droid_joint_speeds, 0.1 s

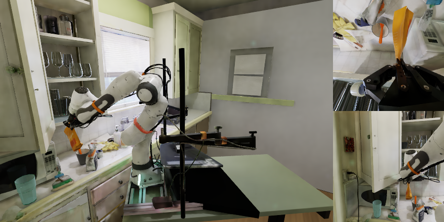R joints -38 -38 28 -155 -5 154 31, 465 -131 339, 44 -42 -79, 63 77 -6, 5. Camera -94 1001 715, -7 -97 -23, -100 8 0

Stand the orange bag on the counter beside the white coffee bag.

[-0.92, 0.13, 0.90, -0.11, -0.43, 0.77, 0.77, 1.00]
